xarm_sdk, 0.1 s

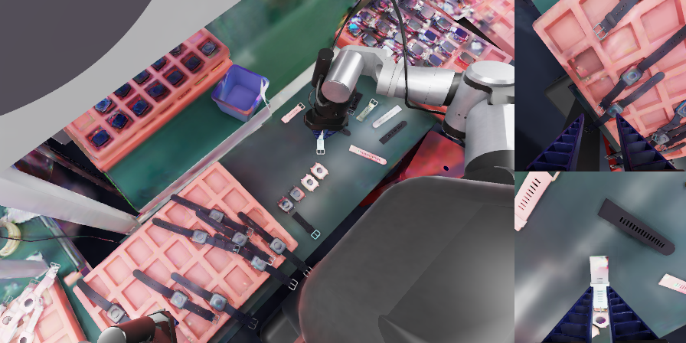R 324 -389 44, 0 0 -100, -72 -69 0, 18. L 207 249 167, 0 0 -100, 87 -49 -1, 44. Camera 176 39 862, 24 -23 -94, -70 -71 0
right.set_servo_cartesian([323.7, -389.0, 43.7, -179.9, 0.2, -46.2])
right.set_gripper_position(150)
left.set_servo_cartesian([206.6, 249.1, 166.6, -179.7, -0.1, 61.0])
left.set_gripper_position(361)

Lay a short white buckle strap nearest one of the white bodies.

right.set_servo_cartesian([301.7, -370.8, 45.4, -179.9, 0.2, -39.4])
right.set_gripper_position(0)
left.set_servo_cartesian([206.6, 249.1, 166.6, -179.7, 0.0, 61.0])
left.set_gripper_position(358)
